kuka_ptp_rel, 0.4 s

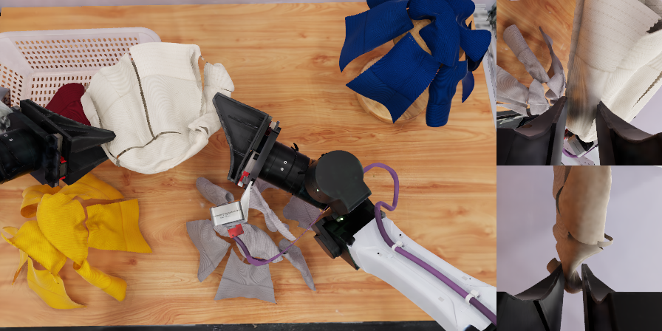R joints 37 99 54 53 -26 -99, 389 37 300, 45 88 13, -25 -1 97, 18. L joints 3 82 78 -48 34 -64, 348 204 273, 54 -54 -65, 57 -32 75, 28. Camera 149 1 823, 28 0 -96, -2 -100 0

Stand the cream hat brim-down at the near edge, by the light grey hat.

R: PTP_REL {A1 -0.08, A2 0.18, A3 0.03, A4 0.30, A5 -0.16, A6 -0.06}
R: GRIP(0.0)
L: PTP_REL {A1 -0.15, A2 0.03, A3 0.12, A4 -0.02, A5 -0.35, A6 -0.19}
L: GRIP(0.0)
